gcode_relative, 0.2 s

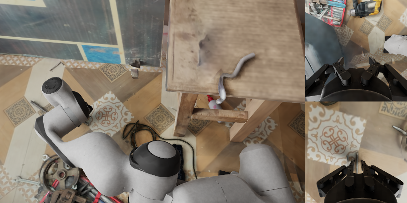R 696 -450 27, -2 1 -100, 34 94 0, 21. L 335 271 327, 4 2 -100, -100 5 -3, 85. Camera 301 -171 1057, 9 -39 -92, -98 -22 0

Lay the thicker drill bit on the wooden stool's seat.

T1 G91 G1 X0.0 Y0.0 Z0.0 A0.0 B0.0 C0.0 S21.2
